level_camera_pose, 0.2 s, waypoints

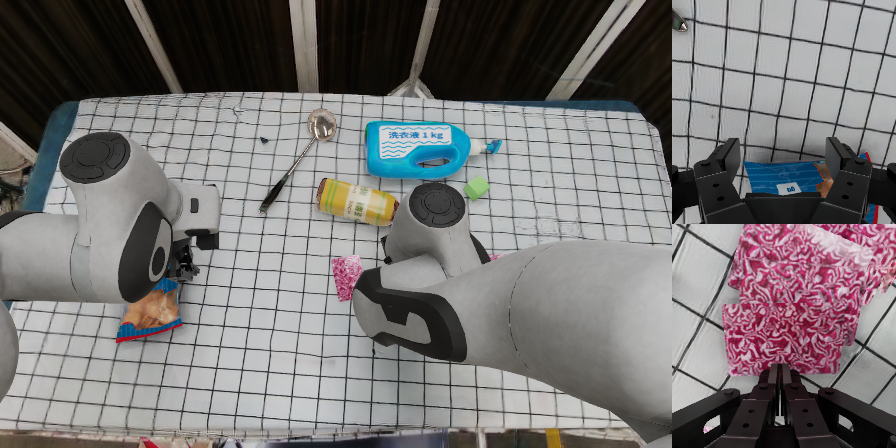R 127 818 202, 0 100 -2, 49 -2 -87, 1. L -241 717 218, 0 100 0, 9 0 -100, 62. Camera 841, 1 94 35, 100 -1 0
R532705301500600498549498413001 L440679305500600500509500400062

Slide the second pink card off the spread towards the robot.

R526707299500600500549500413000
